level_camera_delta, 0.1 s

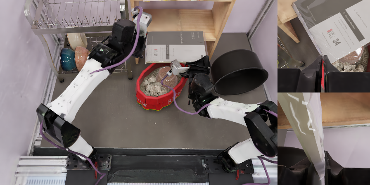R 252 714 552, 15 -2 99, 8 -100 -3, 12. L -9 629 553, 47 47 75, 85 0 -53, 0. Camera 950, -4 88 48, 100 4 0

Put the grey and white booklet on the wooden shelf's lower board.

R499487550505499505488
